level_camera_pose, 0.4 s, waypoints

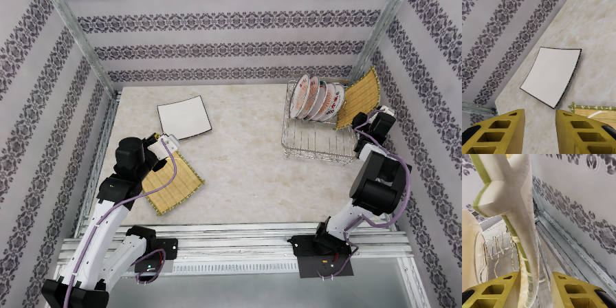R 511 805 614, 26 40 88, 84 35 -41, 23. L -232 695 443, 21 43 88, 60 65 -46, 23. Camera 952, -1 87 49, 100 1 0
R628701403526540588584535459023 L442674361521543588560565454023

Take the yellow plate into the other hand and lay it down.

R630698407527536589584536460023
